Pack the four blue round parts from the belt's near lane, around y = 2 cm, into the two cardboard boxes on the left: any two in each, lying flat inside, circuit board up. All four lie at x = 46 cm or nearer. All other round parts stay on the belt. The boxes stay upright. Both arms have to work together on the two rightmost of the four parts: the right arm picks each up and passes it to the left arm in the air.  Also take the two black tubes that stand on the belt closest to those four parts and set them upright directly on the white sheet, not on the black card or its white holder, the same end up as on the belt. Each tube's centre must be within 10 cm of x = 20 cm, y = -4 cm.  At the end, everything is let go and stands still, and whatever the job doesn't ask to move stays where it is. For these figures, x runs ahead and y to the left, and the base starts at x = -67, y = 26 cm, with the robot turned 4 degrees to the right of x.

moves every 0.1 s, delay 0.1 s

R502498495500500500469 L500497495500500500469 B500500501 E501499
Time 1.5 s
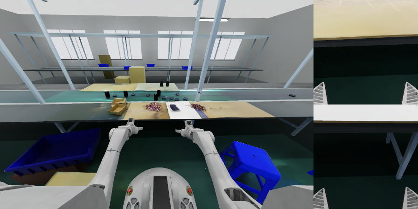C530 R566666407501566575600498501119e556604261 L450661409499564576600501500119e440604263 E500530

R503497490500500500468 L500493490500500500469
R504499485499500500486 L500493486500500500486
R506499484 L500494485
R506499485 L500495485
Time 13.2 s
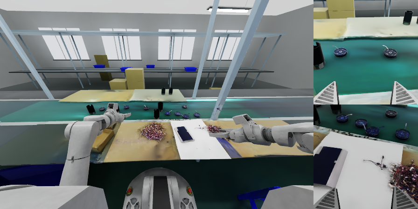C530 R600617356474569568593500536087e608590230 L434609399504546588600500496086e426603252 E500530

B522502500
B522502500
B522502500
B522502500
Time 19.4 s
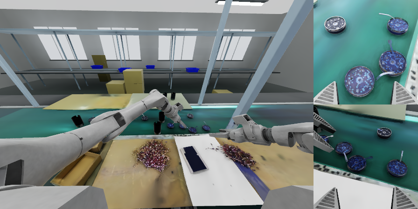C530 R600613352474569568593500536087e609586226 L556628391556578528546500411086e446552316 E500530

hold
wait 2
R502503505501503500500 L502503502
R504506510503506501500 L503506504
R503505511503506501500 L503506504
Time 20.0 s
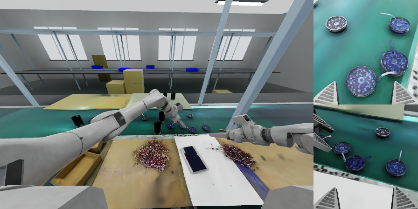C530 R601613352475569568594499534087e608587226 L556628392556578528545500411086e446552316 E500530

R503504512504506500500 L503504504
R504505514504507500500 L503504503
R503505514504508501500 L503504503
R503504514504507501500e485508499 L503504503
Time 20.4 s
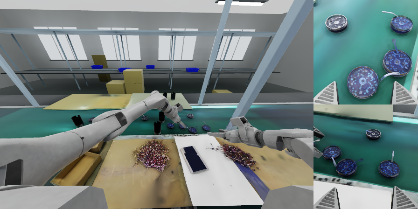C530 R603617357483565574597499524087e600592226 L557631393556578528546500411086e448551316 E500530

R502503510503505500500e492504497 L503503503
R501505510503505500500 L503503503
R501507511504506501500 L503504502
R503506513504507501500 L503504502500501499500
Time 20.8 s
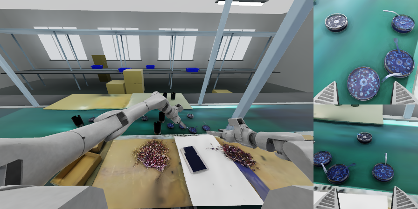C530 R604619361489562578599498516087e595595226 L557632394556578528546500411086e449551316 E500530

R504506514504507501500 L503504502
R503503511503506500500 L502503503
R503503511504506500500 L503503502
R503504513504506500500e487504498 L503504502
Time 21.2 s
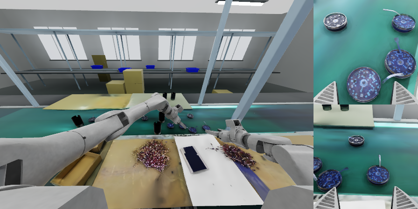C530 R606621366496558581600498506087e587598226 L558634395557577528545499411086e450551316 E500530

R503506513504507501500e487503498 L503504503
R502506512504506501500 L503504503
R500505510503505501500 L503503502
R502505508502505500500 L503502501
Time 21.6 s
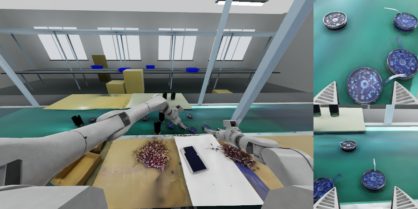C530 R607624370503554584600498498087e582599225 L559636396557577528545499411086e452551316 E500530

R503503509503505500500 L503502501
R503502510503505500500 L503503501
R502502509503504501500 L503503501
R502502508503504501500 L502502501
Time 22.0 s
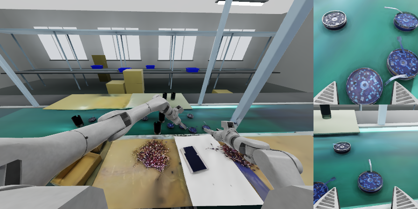C530 R608626373509551585600499491087e576600226 L560637396557577528545499411086e453551316 E500530

R502502507502504500500 L502501501
R501501507502503500500 L502501501
R501500507502503500500 L502501501
R501501506 L502502501
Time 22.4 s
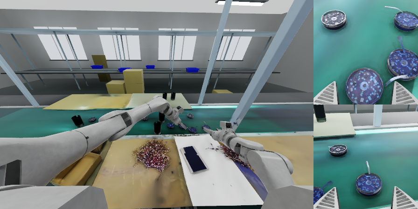C530 R609627375512549586599499486087e573601226 L560638396557577528545499411086e454551316 E500530

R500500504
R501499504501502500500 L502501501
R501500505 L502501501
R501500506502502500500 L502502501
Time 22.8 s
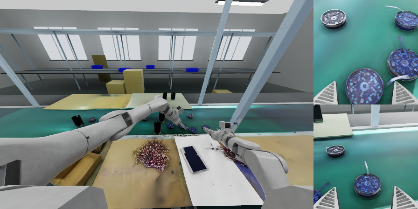C530 R609628376514549586599500484087e571601227 L560639396557577528545499411086e455550316 E500530

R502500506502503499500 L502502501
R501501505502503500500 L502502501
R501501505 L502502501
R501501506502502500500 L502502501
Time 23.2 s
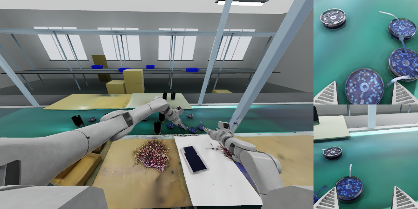C530 R610629378517547587598500480087e569602227 L561640397557577528545499411086e456550316 E500530

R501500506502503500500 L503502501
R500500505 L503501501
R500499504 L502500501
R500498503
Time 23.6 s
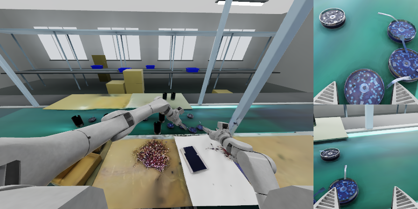C530 R610630379519546587598501478087e567602228 L562640397557577528545499411086e457550316 E500530

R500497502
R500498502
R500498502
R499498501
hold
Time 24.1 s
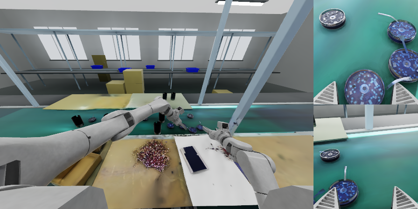C530 R610629380520546587597501478087e567602228 L562640397557577528545499411086e457550316 E500530

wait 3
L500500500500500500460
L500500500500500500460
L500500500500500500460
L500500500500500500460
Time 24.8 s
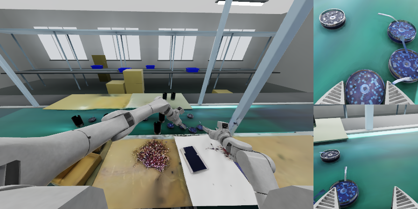C530 R610629380520545587597501478087e567602228 L562640397557577528545499411063e457550316 E500530

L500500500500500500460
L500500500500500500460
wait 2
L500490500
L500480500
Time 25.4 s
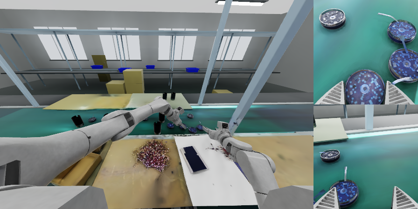C530 R610629380520545587597501478087e567602228 L562640397557577528545500410063e456550316 E500530

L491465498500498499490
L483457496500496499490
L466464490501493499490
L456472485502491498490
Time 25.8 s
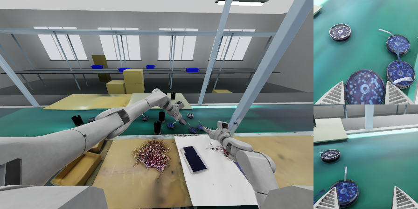C530 R610629380520545587597501478087e567602228 L558624397557576531548500412063e449551316 E500530

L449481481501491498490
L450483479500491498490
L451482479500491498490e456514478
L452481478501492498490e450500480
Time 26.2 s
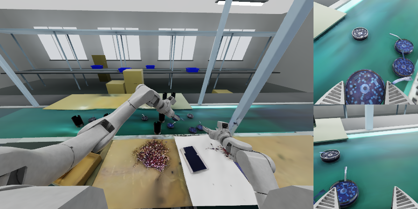C530 R610629380520545587597501478087e567602228 L541612391556572541559500419063e432561308 E500530

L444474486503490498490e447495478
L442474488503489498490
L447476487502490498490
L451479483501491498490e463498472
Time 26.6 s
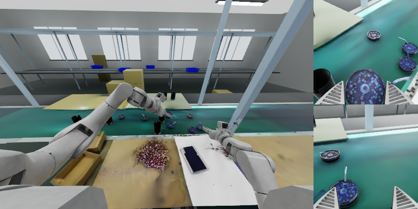C530 R610629380520545587597501478087e567602228 L524601386554568550568500427063e416561301 E500530

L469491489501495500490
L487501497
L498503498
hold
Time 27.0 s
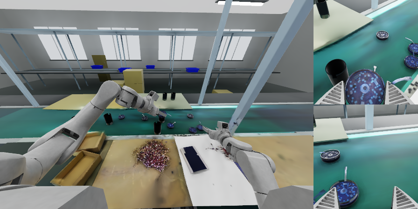C530 R610629380520545587597501478087e567602228 L512595382551566555573500432063e407560294 E500530

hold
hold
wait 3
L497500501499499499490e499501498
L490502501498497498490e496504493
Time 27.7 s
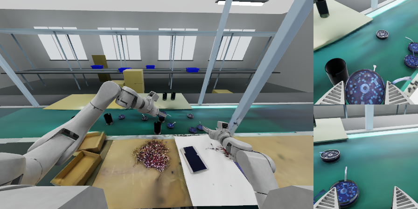C530 R610629380520545587597501478087e567602228 L511596382551567555573500432063e406561293 E500530

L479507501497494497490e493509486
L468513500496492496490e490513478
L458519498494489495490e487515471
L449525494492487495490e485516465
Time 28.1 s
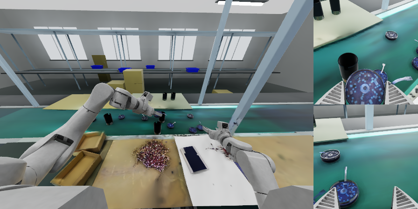C530 R610629380520545587597501478087e567602228 L501597384549566557580494440063e403564287 E500530

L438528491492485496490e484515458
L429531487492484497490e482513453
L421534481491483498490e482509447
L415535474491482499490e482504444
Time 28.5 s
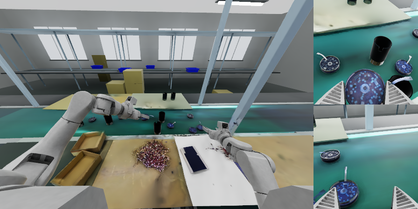C530 R610629380520545587597501478087e567602228 L473605382540568561590484460063e396569270 E500530

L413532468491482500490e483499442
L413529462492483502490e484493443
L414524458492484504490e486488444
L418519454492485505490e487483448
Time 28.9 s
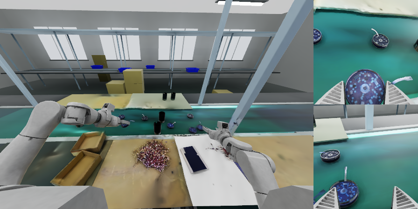C530 R610629380520545587597501478087e567602228 L436613371522574564597482487063e389568248 E500530

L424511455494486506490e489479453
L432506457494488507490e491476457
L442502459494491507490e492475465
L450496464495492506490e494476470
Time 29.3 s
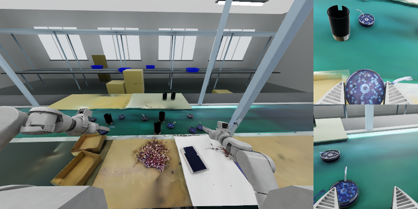C530 R610629380520545587597501478087e567602228 L405613356503579561599490507063e385560230 E500530

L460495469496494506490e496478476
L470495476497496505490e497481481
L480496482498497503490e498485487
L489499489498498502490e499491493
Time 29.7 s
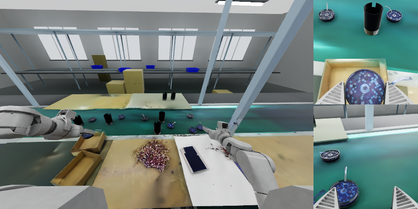C530 R610629380520545587597501478087e567602228 L389610345492581558599498516063e383552221 E500530

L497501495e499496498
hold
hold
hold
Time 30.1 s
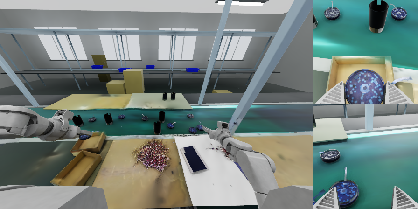C530 R610629380520545587597501478087e567602228 L387610343490582557599500517063e383550220 E500530

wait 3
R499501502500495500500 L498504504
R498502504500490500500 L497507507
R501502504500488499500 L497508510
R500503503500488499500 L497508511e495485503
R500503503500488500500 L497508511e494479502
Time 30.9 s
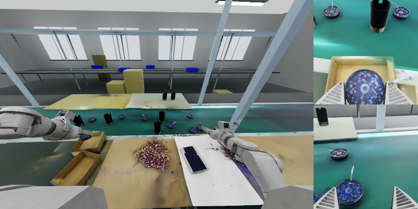C530 R609630382508546589600500491087e575601228 L386612346490582557598499517063e383550222 E500530

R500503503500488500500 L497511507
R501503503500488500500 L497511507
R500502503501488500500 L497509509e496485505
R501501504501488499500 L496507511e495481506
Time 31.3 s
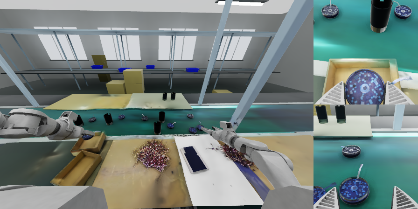C530 R608631383492546589600501509087e586599229 L385616350491582557599499517063e381545223 E500530

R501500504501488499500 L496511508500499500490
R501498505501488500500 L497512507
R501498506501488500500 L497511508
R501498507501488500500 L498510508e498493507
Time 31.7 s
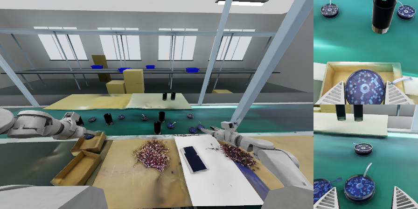C530 R607633384477546586597501526087e595596233 L384620353490582557598499518063e380541225 E500530

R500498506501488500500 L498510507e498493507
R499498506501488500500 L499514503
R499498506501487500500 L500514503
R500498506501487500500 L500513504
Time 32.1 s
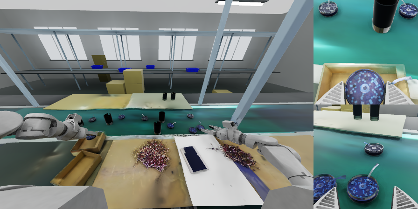C530 R606634385464546581591501540087e601593239 L384624355490581557598499518063e379540227 E500530

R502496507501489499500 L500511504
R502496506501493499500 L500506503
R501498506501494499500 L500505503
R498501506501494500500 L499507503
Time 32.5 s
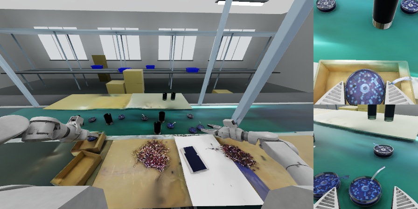C530 R605635386451546574584501555087e606589249 L384629356490582557598499518063e379540228 E500530

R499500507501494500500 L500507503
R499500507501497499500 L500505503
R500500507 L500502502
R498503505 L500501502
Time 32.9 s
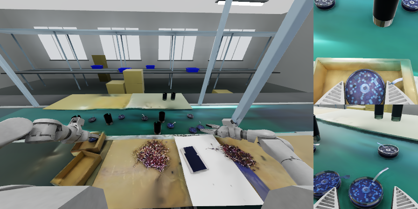C530 R604636388447546571580501560087e606588255 L384632356490582557598499518063e379541229 E500530

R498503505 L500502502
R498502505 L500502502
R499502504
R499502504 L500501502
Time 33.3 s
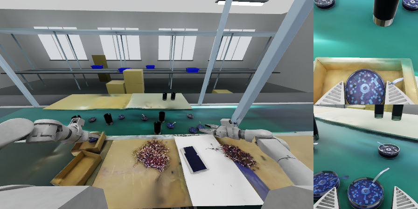C530 R603637390447546571580501560087e605588256 L383632356490582557598499518063e379541229 E500530

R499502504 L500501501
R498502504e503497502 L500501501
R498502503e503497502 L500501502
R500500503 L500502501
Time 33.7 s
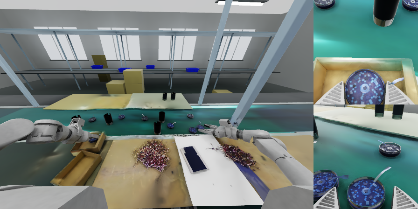C530 R602639391447546571580501560087e605588257 L383633356490582557598499518063e379541229 E500530

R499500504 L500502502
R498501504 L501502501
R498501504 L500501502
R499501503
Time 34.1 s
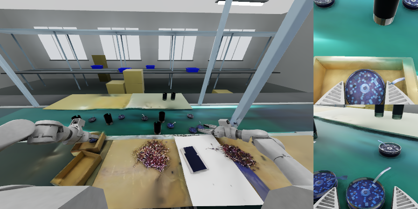C530 R601640392447546571580501560087e605588258 L383634356490582557598499518063e379541230 E500530

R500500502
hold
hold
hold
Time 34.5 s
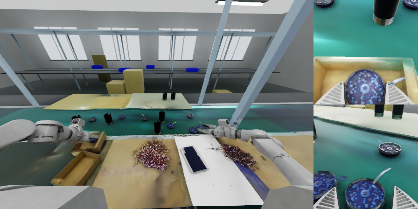C530 R601640393447546571580500560087e605588258 L383634357490581557598499518063e379541230 E500530

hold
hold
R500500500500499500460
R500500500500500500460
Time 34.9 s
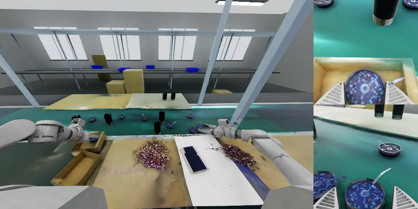C530 R601640393447546571580500560078e605588258 L383634357490581557598499518063e379541230 E500530

R500499500500500500460
R501501499500500500460
R502502499500500501460
R500500500500500501460
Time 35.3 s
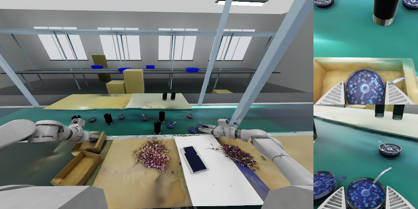C530 R601640393447545571580500560063e605588259 L383634357490581557598499518063e379541230 E500530

hold
hold
R501489500
R501479500
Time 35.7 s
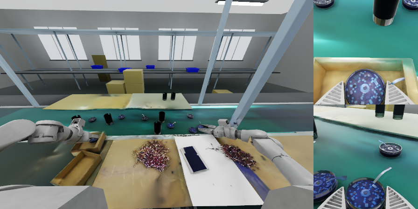C530 R601639393446545571580500560063e605588259 L383634357490581557598499518063e379541230 E500530

R489467500
R478459499
R478473497500499499490
R482491497501499498490
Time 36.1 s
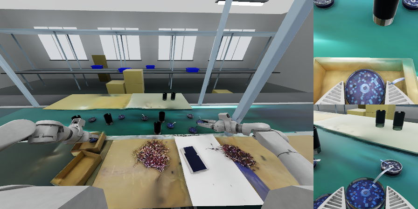C530 R596625394447545572580500560063e607587255 L383634357490581557598499518063e379541230 E500530

R485498498502500498490
R485498498502500498490
R486499498502500498490
R487498499502500498490
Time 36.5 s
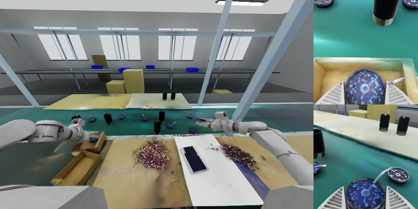C530 R590623394448544573580495560063e607588251 L383634357490581557598499518063e379541230 E500530

R487498499502500498490
R489499499501500498490
R488500498501500498490
R486501498
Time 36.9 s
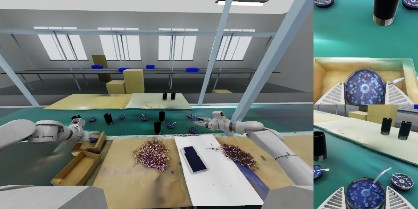C530 R586621394449543574580492560063e606589249 L383634357490581557598499518063e379541230 E500530

R484502498501500499490
R484501498501500498490
R483501498501500498490
R483501498501499498490
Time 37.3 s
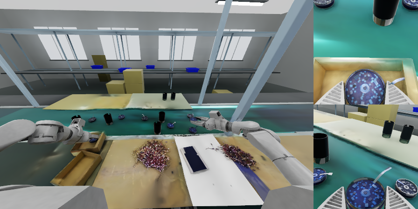C530 R580619394450542576580488559063e604590247 L383634357490581557598499518063e379541230 E500530

R484502498
R486501499501500499490
R486501499501500499490
R484501498501500498490
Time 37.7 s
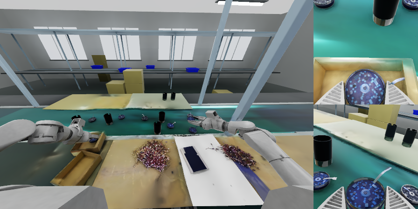C530 R574618395451541577579485559063e603591246 L383634357490581557598499518063e379541230 E500530

R484501498501500498490
R483501498501499499490
R484501498501499499490
R484500499501500498490
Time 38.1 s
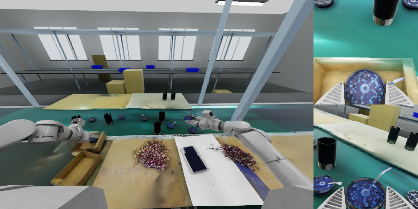C530 R569617395452541577579482559063e602592245 L383634357490581557598499518063e379541230 E500530

R484500499501500498490
R485501498
R486501498501500499490
R485501499502500498490
